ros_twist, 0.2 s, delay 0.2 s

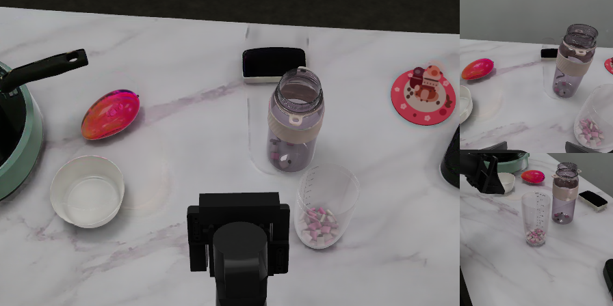R 285 -79 154, 85 -25 -47, -28 -96 0, 74. Camera -59 40 1066, 45 -14 -88, -30 -95 0

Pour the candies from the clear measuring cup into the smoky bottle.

twist: {linear: {x: -0.021, y: -0.054, z: -0.048}, angular: {x: -0.04, y: -0.13, z: -0.18}}
gripper: {position: 0.074}
